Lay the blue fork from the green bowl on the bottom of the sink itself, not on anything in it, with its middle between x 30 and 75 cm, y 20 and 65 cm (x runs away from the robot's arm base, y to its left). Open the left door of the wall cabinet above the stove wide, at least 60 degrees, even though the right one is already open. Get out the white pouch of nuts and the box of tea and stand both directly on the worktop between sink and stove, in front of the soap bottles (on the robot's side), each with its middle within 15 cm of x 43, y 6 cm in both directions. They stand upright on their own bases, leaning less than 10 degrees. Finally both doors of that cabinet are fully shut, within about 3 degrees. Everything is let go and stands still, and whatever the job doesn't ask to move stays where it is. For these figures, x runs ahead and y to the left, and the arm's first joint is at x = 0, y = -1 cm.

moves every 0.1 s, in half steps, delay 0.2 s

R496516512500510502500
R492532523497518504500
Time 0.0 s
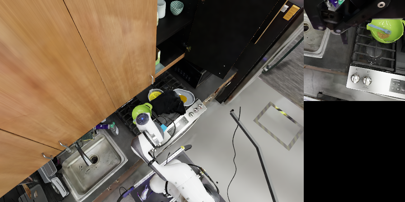C564 R496791329509599504437509423089e555740228

R486556538497532506500
R482572552495542507500
R483562544495536507500
R482564546493538507500
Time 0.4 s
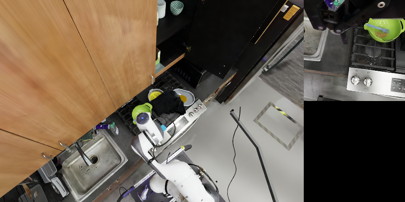C564 R495795331508600503431508428089e554739229

R480566549492542509500
R483554542495536507500
R482560546495540507500
R480566549494542509500
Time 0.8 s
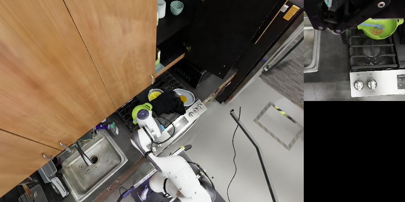C564 R492805338506600500419505441089e548735233

R483554542494536509500
R482562546494538509500
R482566550494544509500
R483554542495536507500
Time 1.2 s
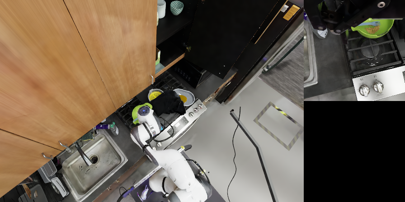C564 R490814344502600497410501456089e543732239

R482562546495538507500
R482566550495542507500
R485556542495536507500
R484562546495540507500
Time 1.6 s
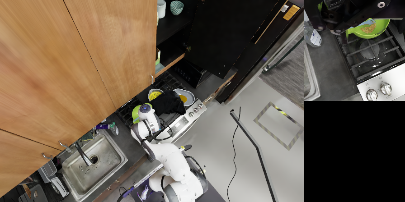C564 R488822349498600495404497473089e539729246

R481566554495544507500
R484554546495536507500
R484560552495538507495
R483564558495542507495
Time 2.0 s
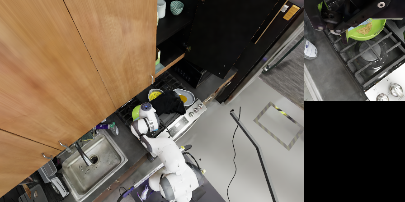C564 R485831355494600494401494491089e534727254

R485550554495536507500
R484554560493538507495
R481558568493542507495
R482548562495538505500
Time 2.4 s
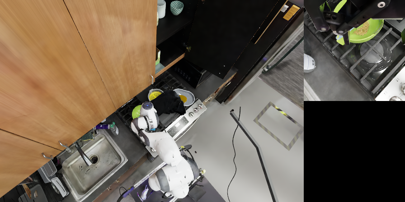C564 R483840361490599494401490509084e529726262

R481556568495538505493
R480560574495542507493
R483550566495536505495
R485554570495538505492
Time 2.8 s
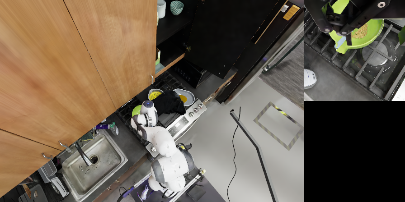C564 R481848368485599494404487527075e524726272

R482558576495542507491
R483548570495536507491
R482552572495538505491
R482552572495536505491
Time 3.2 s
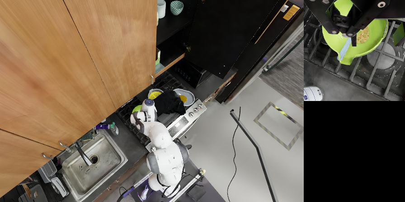C564 R479855376481598495411485544063e519728282

R483550570495536505493
R487536555495526505500
R488532551497524504491
R489526545497522504491
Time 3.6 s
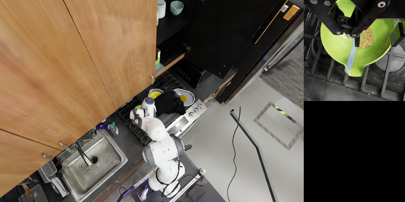C564 R476863384478597496420484557054e514731291

R489522543497520504493
R490520539497518504500
R490518535499516504500
R491516533499516504500
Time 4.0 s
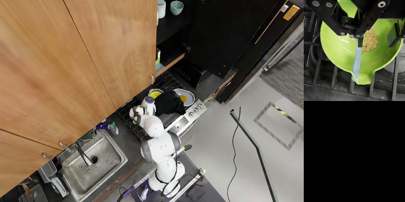C564 R475867389477597497425484565045e511734296

R491516529499514504500
R491514529499514504500
R491512529499514504500
R492510523499510504500
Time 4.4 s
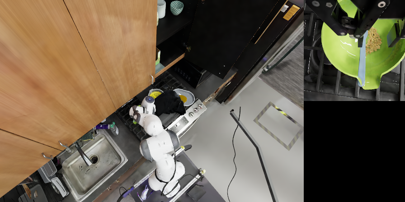C564 R475869391475597498429483569045e510735299

R493506519500508502500
R494502515500506502500
R494500513500506502500
R494500513
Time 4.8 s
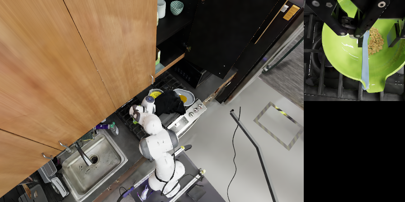C564 R474870393475597498431483571045e509736301

R494500513
R494500511
R497502508
R499502504
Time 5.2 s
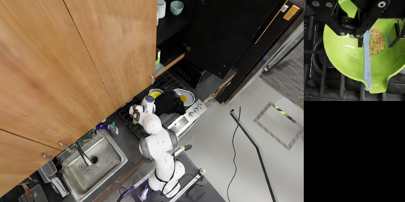C564 R474870394475597499432483572045e509737301

hold
hold
hold
hold
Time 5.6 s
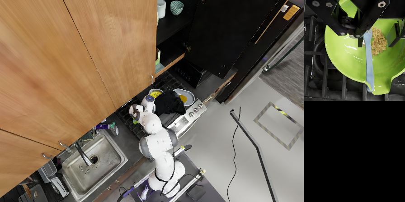C564 R474871395474597499433483573045e509737302

R487522492
R474548488
R478546488
R478558488
R483558491
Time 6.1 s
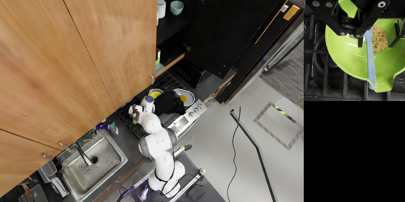C564 R471873394473596499434483573045e508738303

R483554493
R486546496
R490538498502494500500
R492530501502494500500
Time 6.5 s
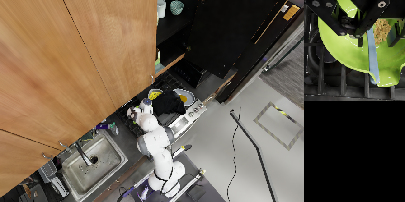C564 R468881393474597498435484574045e505741307

R493526503502494500500
R495522505502494500500
R495520505504494501500
R497520506504494501500
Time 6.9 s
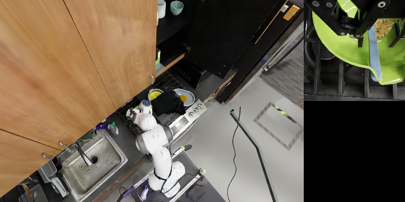C564 R467886392474597498435484574045e503744309

R497520504504494501500
R500516502502494500500
R502510502502494500500
R501506504
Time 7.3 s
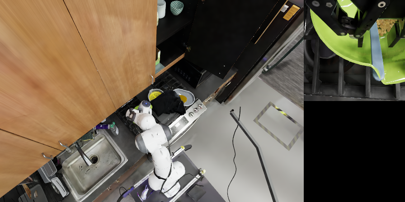C564 R466889392474596498435483574045e502745311

R501502504
R501500504
R502500502502494500460
R504500503502496500460
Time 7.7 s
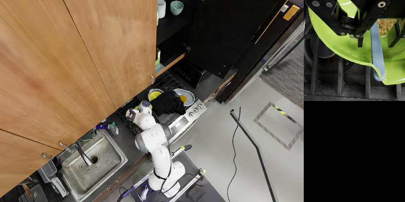C564 R466890392474596498434484574045e502746312

R502500500502498498460
R502502500502498498468
R500502498500500500477
R500502498500500500486
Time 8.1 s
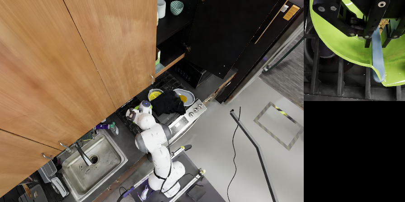C564 R466889393474596499433483572018e502746312

R500502498500500500486
R500502498500500500486
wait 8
R507472495
R511444492
R519406485
R524370476500498498490
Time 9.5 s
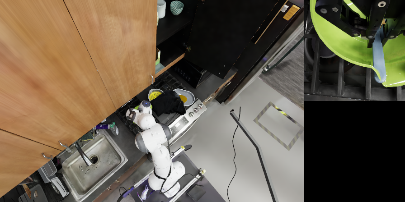C564 R466889393473596499433482572014e503745311

R515356446501486496490
R503356417501476494490
R487392393503466492490
R477426381506460491490
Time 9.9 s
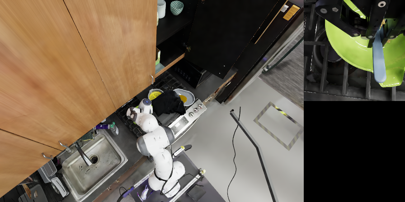C564 R468877393474597501430480568014e506740304

R484458400503470492490
R483474404505466493490
R482478408509460491490
R489480429509466493490
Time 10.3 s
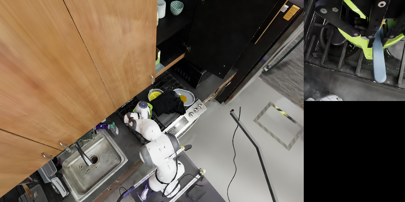C564 R463867380477597499418481555014e510732292

R482478424511464492490
R479476420513460492490
R485476433511468494490
R480476424511464494490
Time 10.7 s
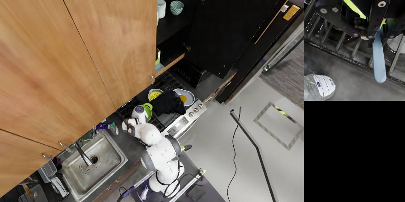C564 R459866370480598499409482538014e512730286

R479476420513460494490
R486478435511466494490
R479478428513464494490
R476480423513462494490
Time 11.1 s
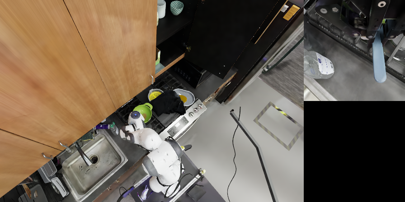C564 R455866359483598500404483521014e513728281

R480482434513468494490
R473486431513466494490
R467490430513464494490
R464492433511466494490
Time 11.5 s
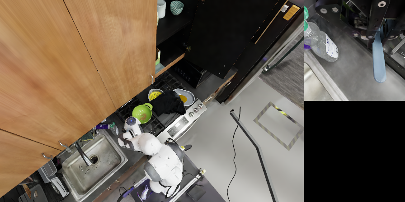C564 R450865350485599502401485503014e514727276

R456498432511466494490
R450502435511468494490
R446506435513468494490
R461504453509478495490
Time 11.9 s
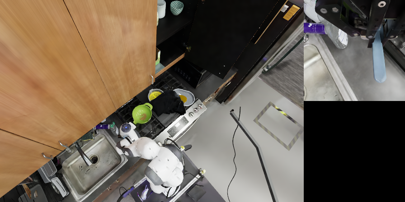C564 R443866340487599504402487485014e514727273

R456510457509480495490
R450518460509482495490
R437524453509480495490
R446520461507486495490
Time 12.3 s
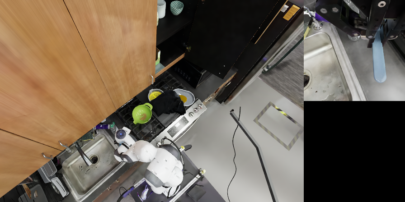C564 R435867331487599507405490470014e512727272

R437524464505486497490
R432524469507486497490
R422530467507484495490
R435524473505488497490
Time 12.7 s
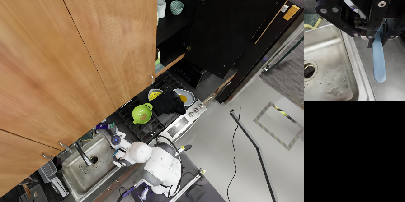C564 R428871324488599509409493460014e507728274

R431530473505488497490
R429536476507488497490
R421542473507486495490
R434534479505490497490
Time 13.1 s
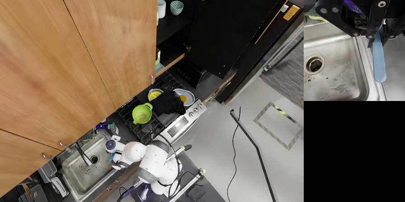C564 R419875318489599510412495452014e501731278

R436542484505492497490
R437550490507492497490
R431560489509490497490
R442550493507494497490
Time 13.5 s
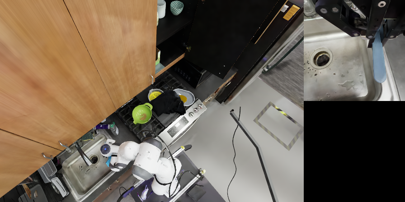C564 R410881312489599510416496445014e493734282

R444558495507496497490
R445564501506496499490
R443574503508494499490
R455560505506496499490
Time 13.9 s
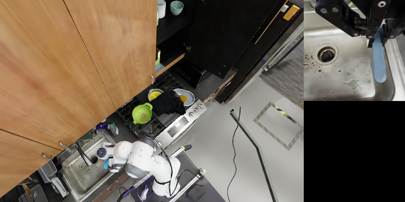C564 R403889309490599510419498441014e483740285

R456568507506498499490
R458574511506500499490
R457582515508500499490
R463566514506500499490
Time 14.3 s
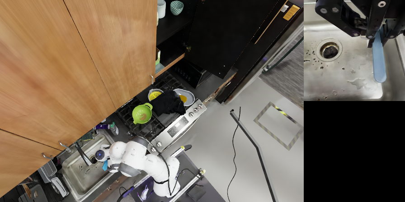C564 R398899307490599511421499439014e474747287

R465572517506500501490
R467576519506502501490
R466586523508502501490
R470568522508502501490
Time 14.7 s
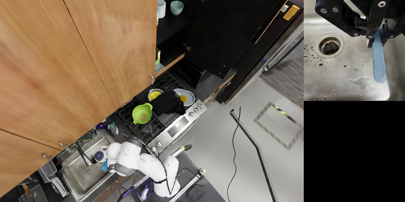C564 R394911307490599510422499438014e466756288

R469574519506500501490
R467576519506500501490
R464584521506502501490
R468568521508502501490
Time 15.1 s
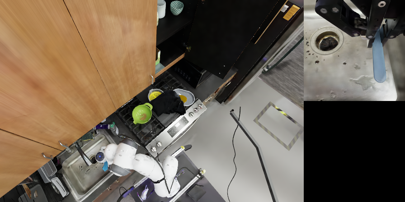C564 R392922307490599511422499438014e459765288

R466572521508502501490
R465578519508502501490
R462580520506502501490
R467568519506502501490
